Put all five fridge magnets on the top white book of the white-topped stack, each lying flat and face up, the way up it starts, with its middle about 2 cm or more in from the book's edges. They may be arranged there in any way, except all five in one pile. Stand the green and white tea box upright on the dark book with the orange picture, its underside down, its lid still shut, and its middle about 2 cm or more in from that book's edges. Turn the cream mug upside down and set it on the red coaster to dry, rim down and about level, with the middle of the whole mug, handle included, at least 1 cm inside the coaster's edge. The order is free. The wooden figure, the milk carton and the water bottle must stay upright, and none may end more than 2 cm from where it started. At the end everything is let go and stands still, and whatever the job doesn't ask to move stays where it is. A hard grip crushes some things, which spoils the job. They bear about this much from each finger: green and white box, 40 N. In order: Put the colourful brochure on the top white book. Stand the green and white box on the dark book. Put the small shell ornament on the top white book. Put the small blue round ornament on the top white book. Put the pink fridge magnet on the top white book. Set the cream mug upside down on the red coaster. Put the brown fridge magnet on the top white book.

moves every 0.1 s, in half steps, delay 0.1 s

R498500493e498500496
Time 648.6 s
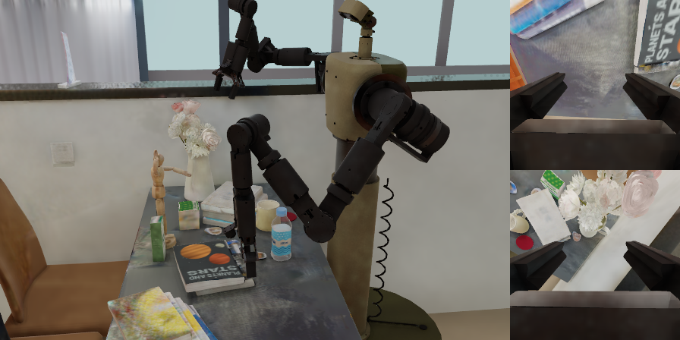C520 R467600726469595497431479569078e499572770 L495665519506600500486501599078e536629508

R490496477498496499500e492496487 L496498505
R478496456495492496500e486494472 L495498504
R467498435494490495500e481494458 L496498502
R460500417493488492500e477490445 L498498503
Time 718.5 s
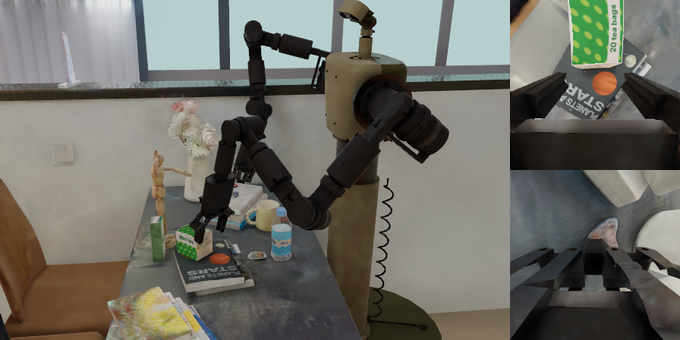C520 R480695721467594488408465483000e497547752 L465670570480597516563500577076e527625519

Re502504511
hold
hold
hold
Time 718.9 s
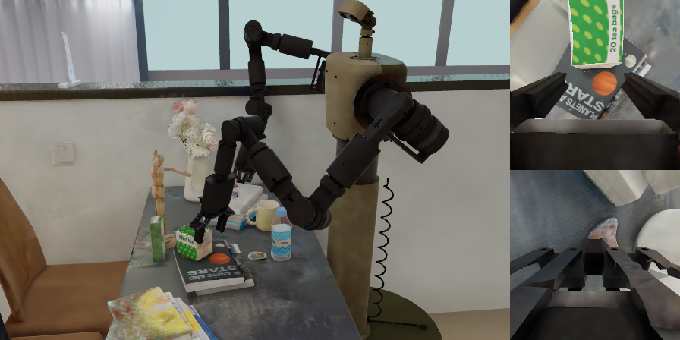C520 R480695721467594488408465484000e498547753 L465670570480597516563500577076e527625519

hold
hold
hold
hold
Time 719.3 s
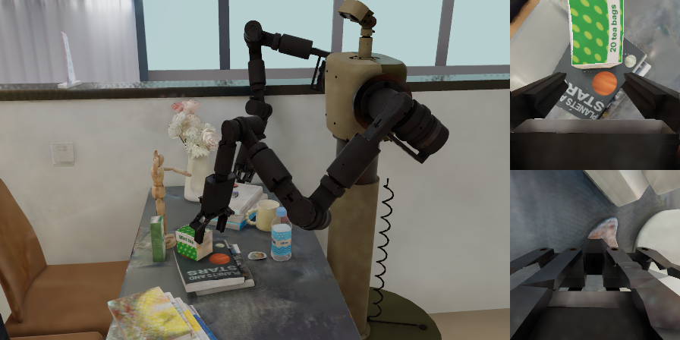C520 R480695721467594488408465483000e498547753 L465670570480597516563500577076e527625519

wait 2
R500496500500500500514
R500494500500500500510
R498490499500500500525
R500488500500500500518
R502488501500500500530
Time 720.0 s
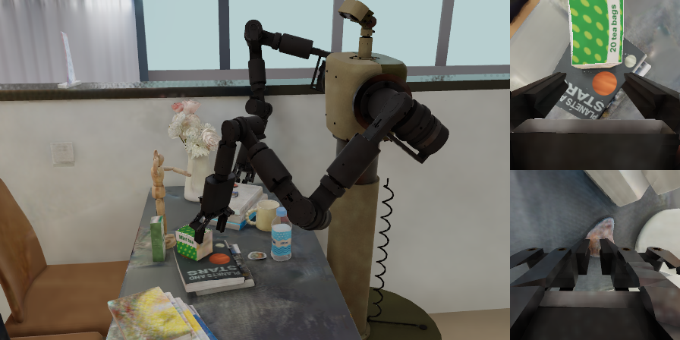C520 R481694721468594488407466484019e498546753 L465670570480597516563500577076e527625519

R498488499500500500520
R498488499500500500530
R500488500500500500520
R500488500500500500530
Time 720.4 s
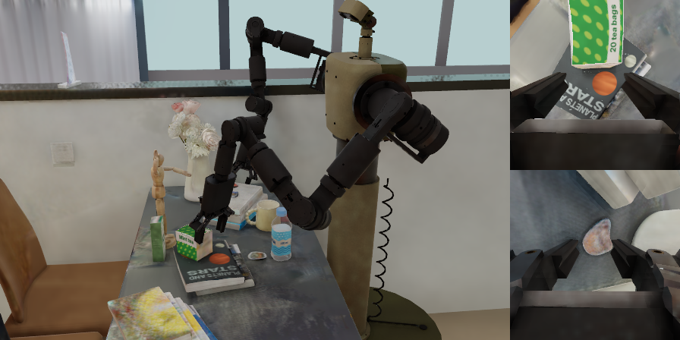C520 R481692721468594488407466484057e499543752 L465670570480597516563500577076e527625519

R497488500500500500521e507490508
R497492500500500500514e506494509
R500496500500500500505
hold
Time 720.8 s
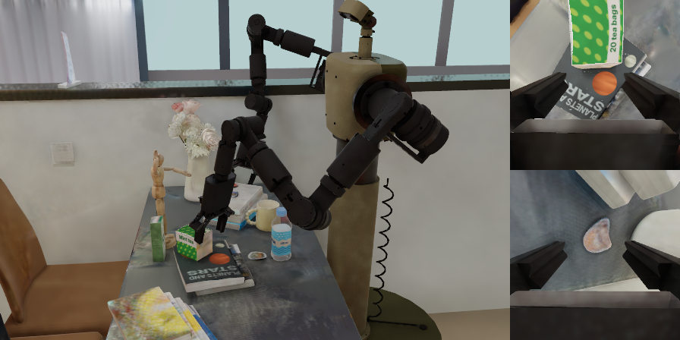C520 R481690721468594488407467483076e500541753 L465670570480597516563500577076e527625519

hold
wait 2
R503504502498506499500e498502499
R510514507494522491500e495502486
R515524514492538481500e491498468
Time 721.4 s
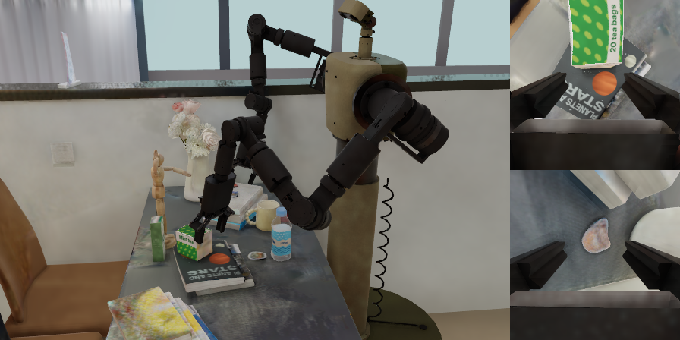C520 R481691722470595488405469492076e500541751 L465670570480597516563500577076e527625519

R513526512488552476500e489496454
R504520505484564475500e490494444
R488512493483566479500e490496440
R473504479482562484500e493498440
